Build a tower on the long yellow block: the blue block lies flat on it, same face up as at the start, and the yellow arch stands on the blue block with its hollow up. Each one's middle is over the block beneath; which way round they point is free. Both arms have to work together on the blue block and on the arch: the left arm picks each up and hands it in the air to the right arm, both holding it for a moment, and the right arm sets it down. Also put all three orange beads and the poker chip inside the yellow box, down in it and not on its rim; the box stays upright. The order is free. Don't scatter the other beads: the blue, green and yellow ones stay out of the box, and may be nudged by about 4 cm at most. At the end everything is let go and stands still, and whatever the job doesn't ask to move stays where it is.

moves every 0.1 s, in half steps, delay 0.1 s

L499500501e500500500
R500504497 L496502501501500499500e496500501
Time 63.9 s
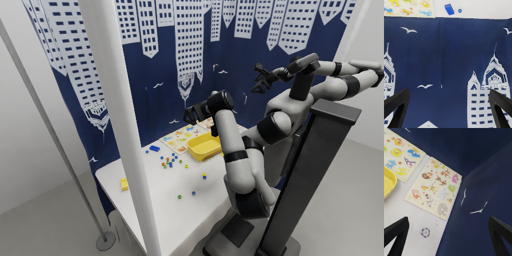C534 R588602500444561557539459582089e688568438 L499602414445562557429501430089e540615321

L489500503503498497500e493502504
L482498504504496496500e489502506
L475494506506494494500e484500507
L468492507507492493500e480502509
L465492510508492491500e477502511
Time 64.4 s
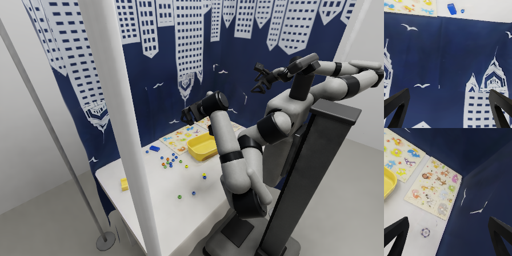C534 R588602500444561557539459582089e688568438 L496602415448562558431508428089e538615322

L460492511510492490500e476502513
L455494512511490489500e475502514
L451496513510490487500e473502516
L449498517510490484500e469500517
L448498519510488484500e468498519
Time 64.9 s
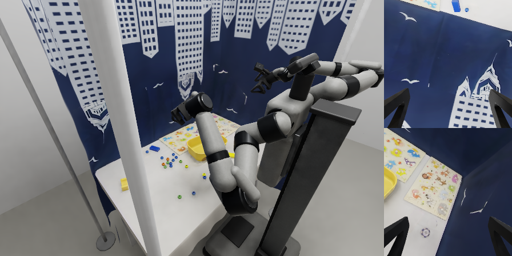C534 R588602500444561557539459582089e688568438 L485602419452563560438524425089e532616325

L449502523510488484500e466498520
L449504526508490483500e465496521
L448508527507488482500e465494524
L449510529504488482500e463494526
L456516533503490480500e465492527
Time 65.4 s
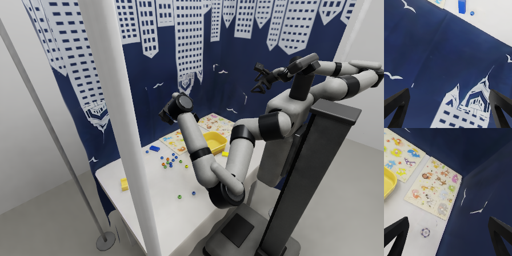C534 R588602500444561557539459582089e688568438 L473606426458567561452540422089e523615330

L458518534503488480500e466490526
L462520536501488482500e468488527
L468526538497490480500e466486528
L472530540494490480500e468482530
L478532540494490483500e469480528
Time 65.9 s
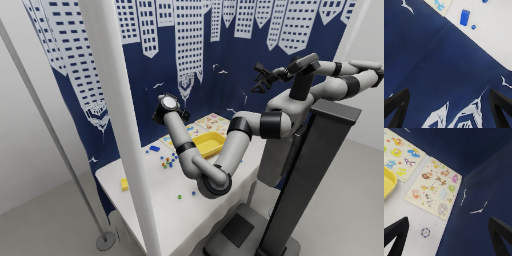C534 R588602500444561557539459582089e688568438 L463614435468575557469549418089e515613337

L485534538493492484500e473480527
L490540535489492483500e473478527
L496540533487492485500e475476528
L500538531484494487500e478474528
L504542527483494489500e479474527
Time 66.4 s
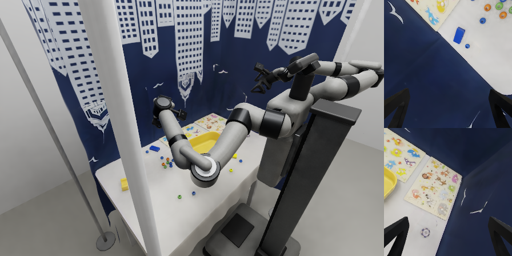C534 R588602500444561557539459582089e688568438 L461627445478585548484545412089e509608343

L507542521482494490500e482474524
L511540517482494493500e485472521
L514540511482494493500e489472520
L517540506480496494500e490472518
L516540499480496497500e492472517
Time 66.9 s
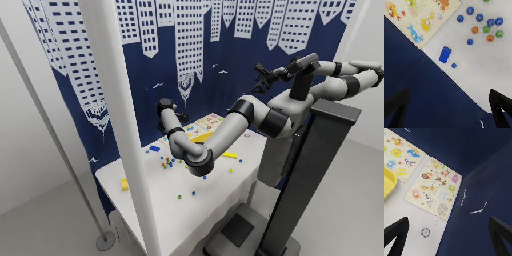C534 R588602500444561557539459582089e688568438 L465641449485594532493531405089e505602349

L516536496480496497500e493474516
L514534491480496500500e494474514
L513530487482496501500e496476513
L515528487482498501500e497478511
L511526483482498501500e497478511
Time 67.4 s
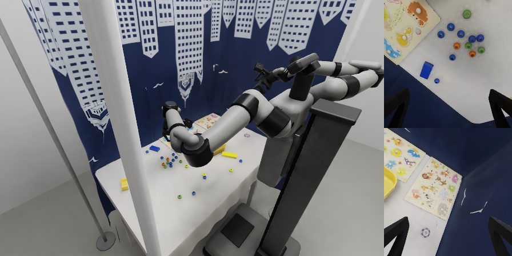C534 R588602500444561557539459582089e688568438 L470652447488598515498515401089e503596352

L508520483484498501500e499480510
L506514486489498503500e500482506
L504512487489498503500e500486506
L506512486492500503500e500488503
L501506490494500503500e500492503
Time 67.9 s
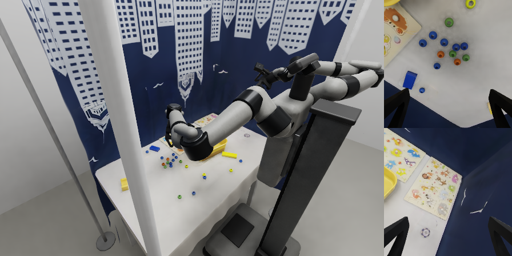C534 R588602500444561557539459582089e688568438 L473659443487599503500503400089e503592354

L500502494e500494503
L499498496e499496501
L497496497
L497498497
hold
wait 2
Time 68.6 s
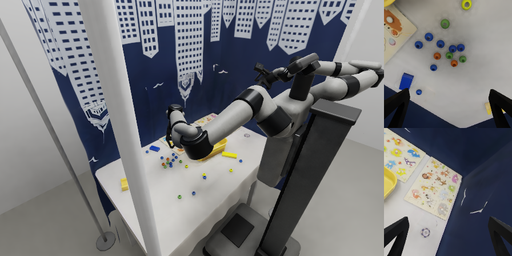C534 R588602500444561557539459582089e688568438 L474660442487599501500501400089e503592355

hold
hold
hold
L497480503500508506463
L493462507503516511463
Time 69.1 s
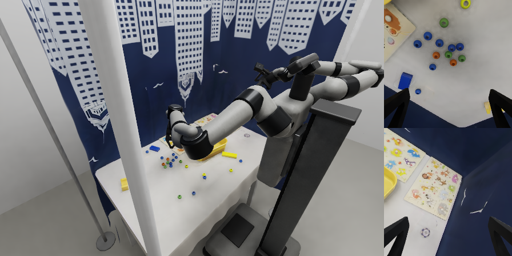C534 R588602500444561557539459582089e688568438 L473659441486599501500501400083e503591355

L476458530504518516476
L458464548507516516500
L465478547504512510500
L471502550504512507500
L463518554503512508500e490526552
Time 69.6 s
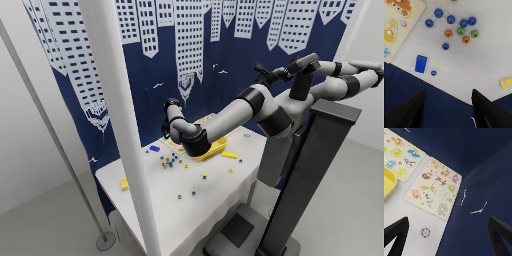C534 R588602500444561557539459582089e688568438 L466652448475597506487503401051e502592359

L462524558503512508500e492526557
L469528560504516510500
L471534561506516511500
L471540552504512507500
L475548548504512507500
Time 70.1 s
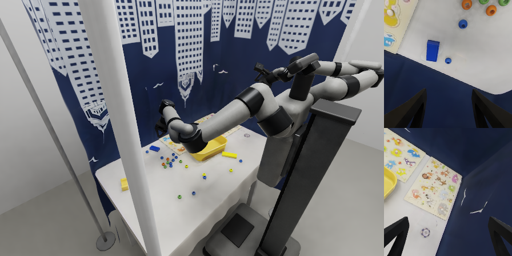C534 R588602500444561557539459582089e688568438 L454659460466593511476502403051e501599371

L479558547503514508500
L485560544503514508500
L489566537503514508500
L492562531503512508500
L497560523500510506500
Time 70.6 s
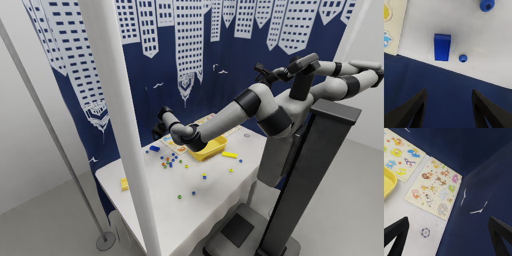C534 R588602500444561557539459582089e688568438 L447672468458589516466501406051e502607382

L503546520500508503500
L506536517501506501500
L507532513501506501500
L509532506
L508530503500502500500
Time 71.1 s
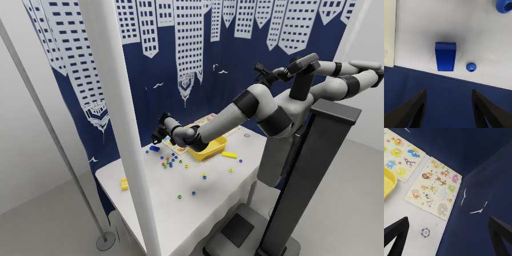C534 R588602500444561557539459582089e688568438 L445681471455587519460499408051e504611386

L507524507
L507522507501502501500
L507520507
L507520507500504500500
L507518507
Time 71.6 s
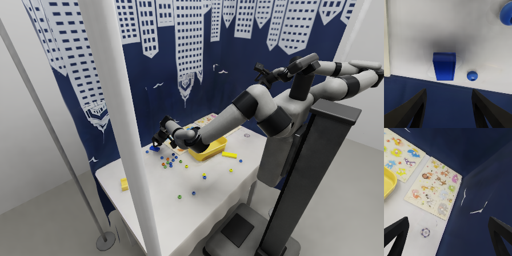C534 R588602500444561557539459582089e688568438 L445686471453586519459498409051e505613387

L510514507
L510508507
L509506506
L507506504
L507506504
L506504503
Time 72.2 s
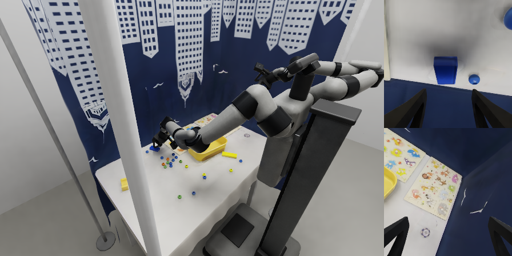C534 R588602500444561557539459582089e688568438 L445687471453586520459498409051e505614388

L504504501
hold
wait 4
L494510503499498496500
L490520507499498490500
L493522510497498489500
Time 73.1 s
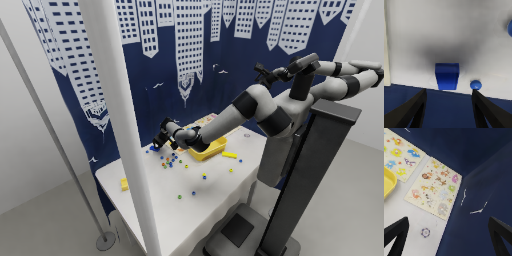C534 R588602500444561557539459582089e688568438 L446691471456588518459499409051e506614390

L494512514499500493500
L499506516
L500504511500500497500
L499506504
L496504504
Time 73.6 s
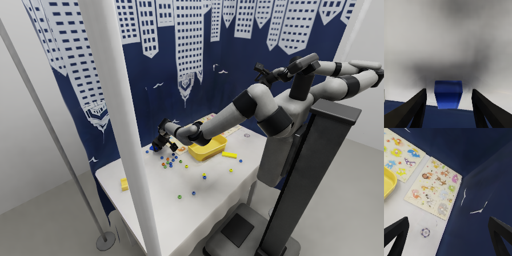C534 R588602500444561557539459582089e688568438 L445696472461590516460499409051e508614399

L497504506
L497504503
L497502503
L497502503
L497502503
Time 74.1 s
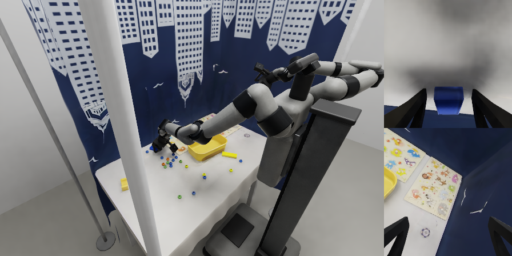C534 R588602500444561557539459582089e688568438 L445697472461591516459499409051e509614401

L497500503503500500469
L500500500500500500500
L500500500500500500512
L499498499500500500523
L499498499500500500517
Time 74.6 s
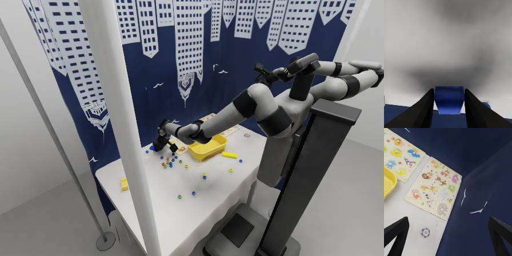C534 R588602500444561557539459582089e688568438 L445697473461590518459500409041e509614402

L497498497
L497500497
L497498497
L496496499
L494494500500498500500
L494494500
L496496499500496500500
L496496499500498500470
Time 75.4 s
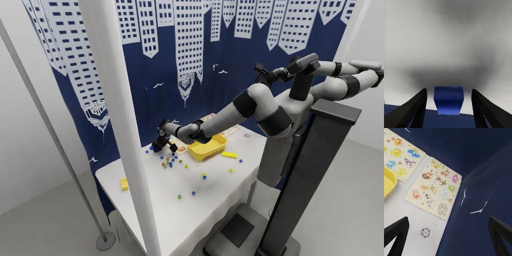C534 R588602500444561557539459582089e688568438 L445698473461591517459500409050e509614402

L497496500500498500470
L497496503500498500481
L497498500500498500492
L499498501500500500492
L499498501500500500491
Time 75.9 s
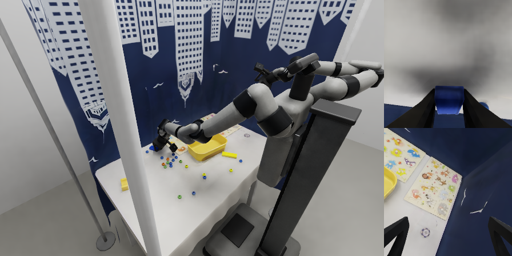C534 R588602500444561557539459582089e688568438 L444697473461591517460500408029e509614402

hold
hold
hold
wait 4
R499480493510496487461 L501480501
R499460487518494473461 L503460500500502500490
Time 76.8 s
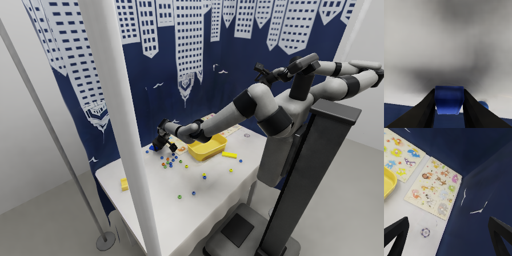C534 R588601499445561557538458582083e687567439 L444697473461591516461500408029e509613401

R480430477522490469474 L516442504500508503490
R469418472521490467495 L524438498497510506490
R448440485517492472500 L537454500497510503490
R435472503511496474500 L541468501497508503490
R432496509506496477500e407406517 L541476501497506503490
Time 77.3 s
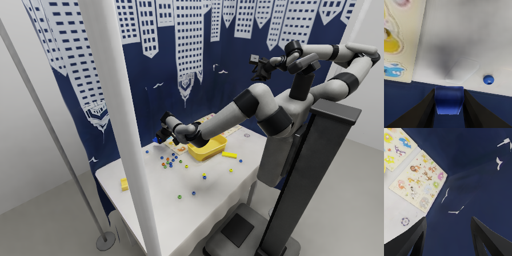C534 R581587495456564563520439576050e678551446 L451684476461590519453498412029e505611392

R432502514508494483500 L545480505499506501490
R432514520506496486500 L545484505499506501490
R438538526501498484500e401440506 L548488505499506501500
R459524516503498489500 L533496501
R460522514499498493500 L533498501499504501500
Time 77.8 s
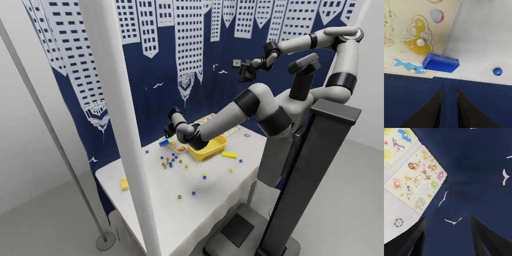C534 R566591500464568564510434575050e657534450 L462677480459589522447497415017e504610387

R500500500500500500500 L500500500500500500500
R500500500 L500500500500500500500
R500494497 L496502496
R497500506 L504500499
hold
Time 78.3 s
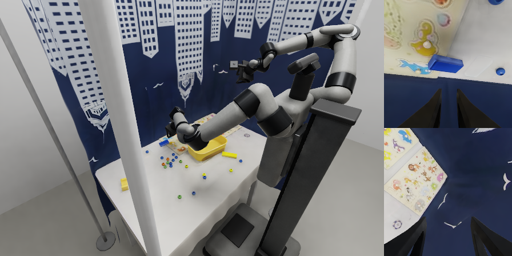C534 R564592500464568564508434575050e653532450 L464677480459589522447496415017e504610387

L500502497
L500502497
L500502497
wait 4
L500502503503486494531
L499504504504472490531
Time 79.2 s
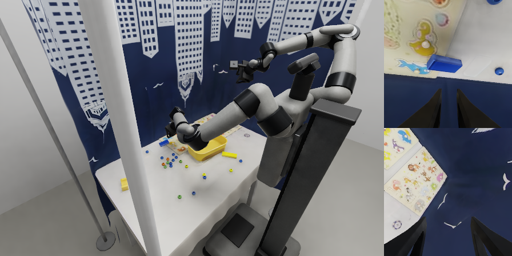C534 R563592501464568564509434575050e653532450 L463677480458589521449496414023e504610387

L500508508504466487519
L504510513506466486500
L503512514504464487500
L500512514504464487500
L501514518506466489500
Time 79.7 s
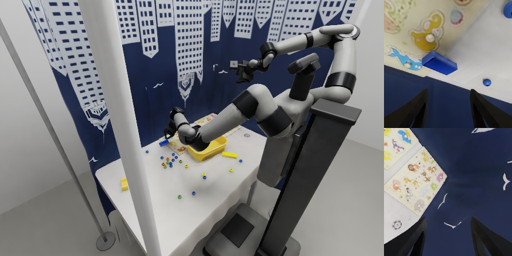C534 R563591501464568564509434574050e653532450 L462678481461591511476502403047e506614390

L502516521504466490500
L500520520504464490500
L500520523504464490500
L500520523503466492500
L500518520503468494500
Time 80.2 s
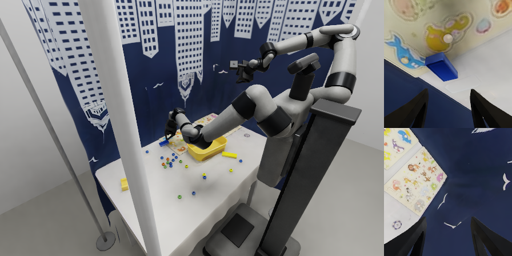C534 R563591501464568564509434574050e653532450 L460682484466594503509506401047e510618398

L503512517501480496500
L503512511501482496500
L499512510500478497500
L497510511501476499500
L503514511501474499500
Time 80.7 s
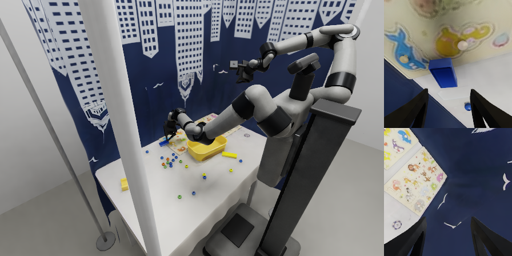C534 R563591501464568564509434574050e653532450 L459686486469595496530506405047e513619406

L503512511501470499500e517486540
L504510507500478497500e511482534
L504498510501492499500
L504494513
L503496511
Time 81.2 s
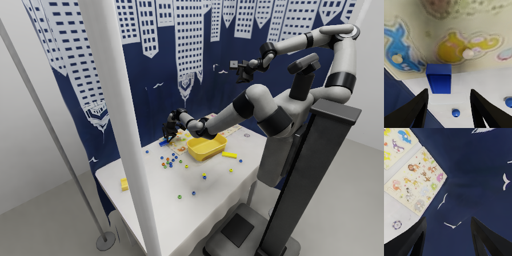C534 R563591501464568564509434574050e653532450 L459688486471595490546504412047e516617412

L504498510
L504498510
L503498506
hold
hold
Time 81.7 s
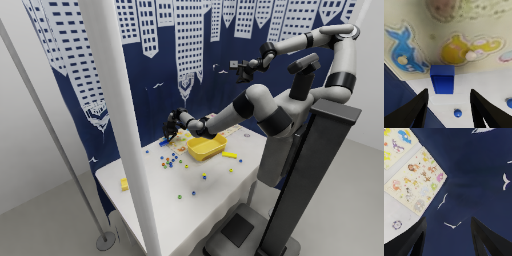C534 R563591501464568564509434574050e653532450 L459688487472595491546505411047e516617413

L499480504
L496458507
L492482509
L486518506
L494534500
L507532501
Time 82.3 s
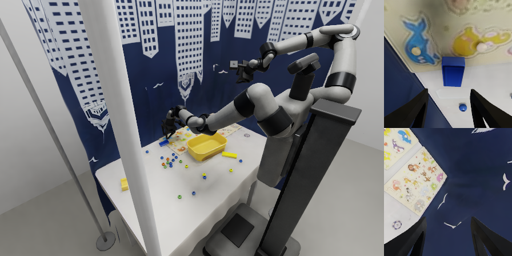C534 R563591501464568564509434574050e653532450 L458686489472596492547506412047e517614416

L503522508501504501500
L501520504
L500518497
L499514499e509492517
L501516499
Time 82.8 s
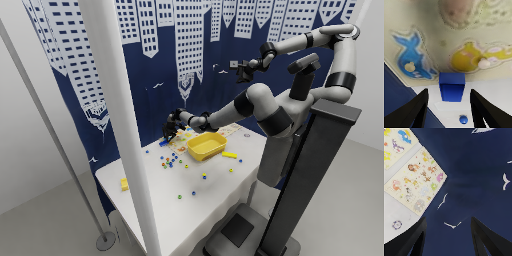C534 R563591501464568564509434574050e653532450 L458692489472596492546507411047e519613420

L501512501
L501510501
L504514501
L503514497
L506516497
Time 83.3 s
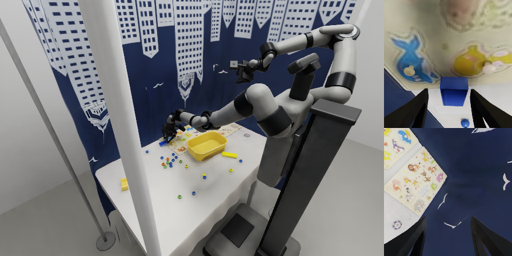C534 R563591501464568564509434574050e653532450 L457693490471595493546507412047e521613423

L506512497497502500473
L504508499499502499473
L501504499499502499484
L501504496499500501491
L503504497499500501491
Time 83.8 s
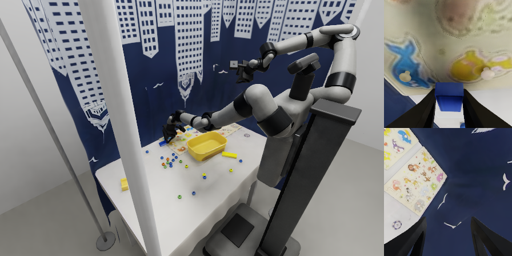C534 R563591501464568564509434574050e653532450 L458695490471596492545507411030e522614424

L500502497499500499491
L496502493
L503506497
L506502503
L506502500
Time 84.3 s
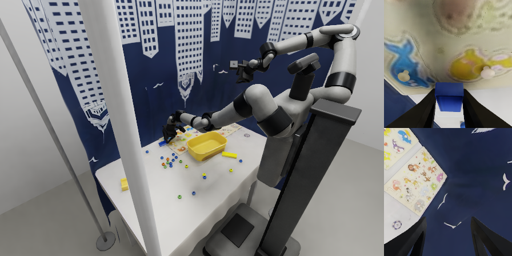C534 R563591501464568564509434574050e653532450 L458695490471595492545507411029e523614424

L503504497
hold
L499502496
hold
hold
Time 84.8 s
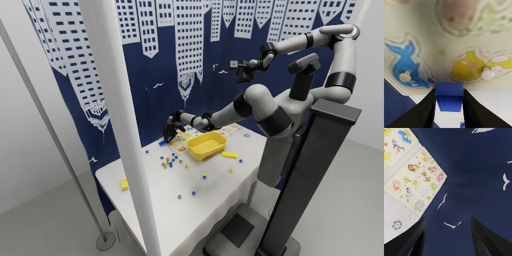C534 R563591501464568564509434574050e653532450 L458695490471595492545507411029e522614424

hold
hold
R499496504490506504500 L500478500499502499490
R499492510480512509500 L501456499494506497490
R494494520475516511500 L500440492486516494490
R492502523475516509500e477486489 L496424493482524493490e483460494
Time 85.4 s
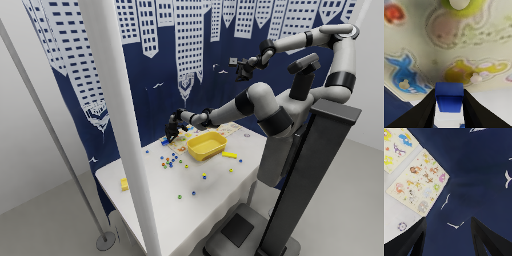C534 R563590503464570561515440578050e652532451 L462692490475596490541501409029e521609423

R486512528475516509500e463484492 L513424493479528490490e483460492
R476510530479514510500 L531434494480530489490
R468516533477514511500 L544442496480530489490
R470530535475516509500 L541440496483530492490
R479524518482508504500e460494511 L523458500490518496490e499462501
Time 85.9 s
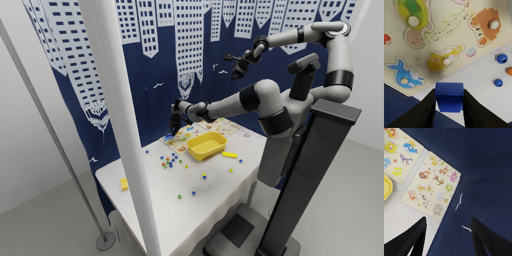C534 R559592512466579552532458585050e645530453 L471678488483596478516480403029e517600421

R476524516483508503500e460496509 L528468503493520496490e501462501
R473522521483512506500 L545466505493526493490
R473520521486510506500 L544468510494524494490
R479530518483510503500 L544468515499524499490
R473530521482510504500 L550472512497526500490e503466497
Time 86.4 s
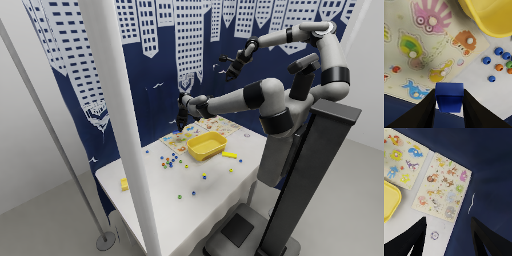C534 R553597518467584544542472586050e635531459 L482671489484595474496473404029e517594420

R475528520483510503500 L548478511497524500490e509464506
R475538517480510503500 L547474527503526503490
R469538520479510504500 L557472537507530504490
R475536517480510503500 L554482531507528504490
R473544519479510502500 L551488531509528508490
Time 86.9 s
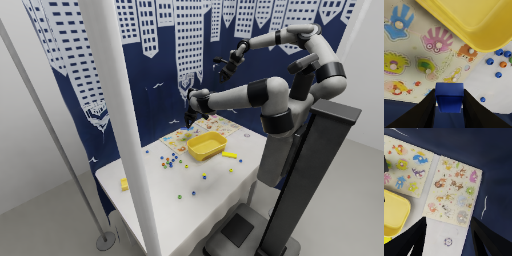C534 R546604525467588535551485585050e626534466 L496668493478595477474472408029e517589419

R463550520477512503500 L550488532510528513490e513470507
R472542514482508501500 L538490527509522511490e516470510
R475550511480506500500 L538484535513522513490
R466550517477508503500 L543484542516524515490
R469546514482508501500 L537492531511522514490
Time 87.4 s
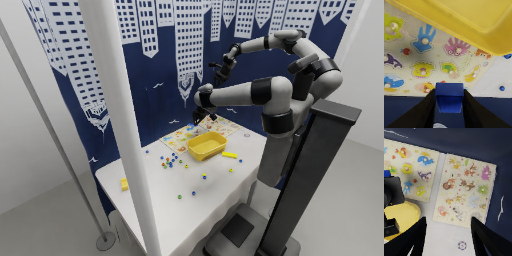C534 R539613531467591525558499581050e616541474 L507666499467594489458475413029e519585420

R475560506479506499500 L534494531511520517490
R466562509479506502500e456556538 L536492535514522523490
R469548509483506503500e466550534 L536490532513520518490
R483564506483504497500 L540490537514522517490
R479568510483504497500 L533490538516522524490
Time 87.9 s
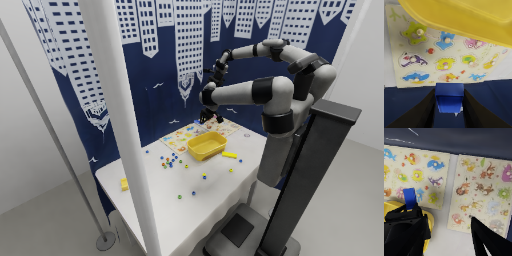C534 R531624534466593513563513577050e606552481 L516666505454589503448476418029e521584422

R476556504483502500500 L528494528511518520490
R479564487482500499500 L540492534513518518490
R479568487483502500500 L536490538516520524490
R483556489486500500500e479546516 L533494530511518520490
R494556477486498500500e497538520 L534494528511516517490
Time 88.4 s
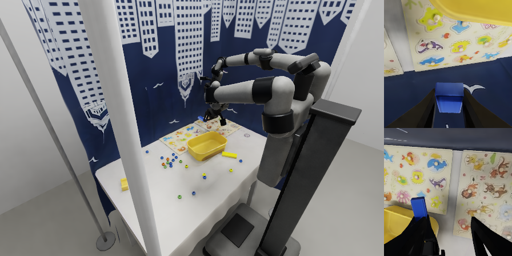C534 R526638536466594503565521573050e596562484 L523666511440578518441473424029e525584425

R503552477486500500500 L524492530513514518490
R510546484489502500500 L524496524510514518490
R504538484492502500500 L523494520509512514490
R506526486493502501500 L514494517507510513490
R508520483492500500500 L507494513507508513490
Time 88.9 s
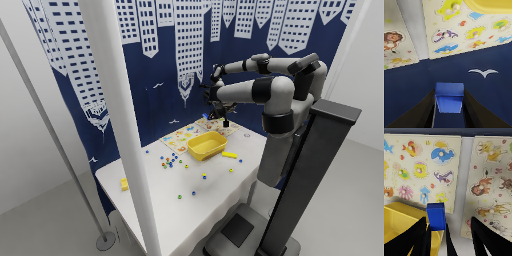C534 R526648532465594494564528571050e596569487 L528666516434568531437471428029e529585428

R510516487493500499500 L507494513507508513490
R511514489494500500500 L509494511506506511490
R510512487493500501500e520510514 L509494511504506510490
R510512490494500500500e520510514 L507494510504506510490
R514514494496502499500 L507494510506506511490
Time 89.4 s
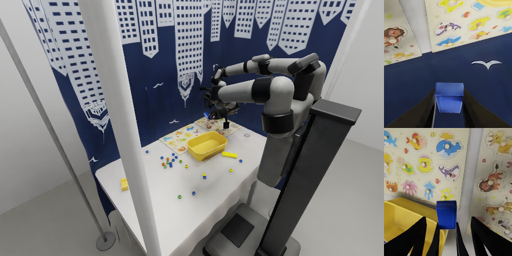C534 R526651528464593489564533570050e598570489 L530665518430561536436468430029e531586430

R513512493 L506496508504506507490
R507506496 L504496507503504503490
R504502501 L501494507
R504502501 L501494504
R504502501 L501494504
R504502501 L500494506
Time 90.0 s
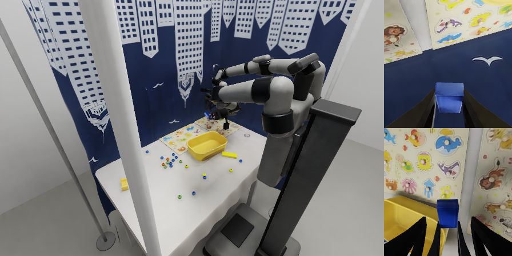C534 R527653527465593488564533569050e600571490 L530665518428559538436467430029e532586430

R504502501 L499496504
hold
hold
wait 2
R497514494503498503500
R494524489504498504500
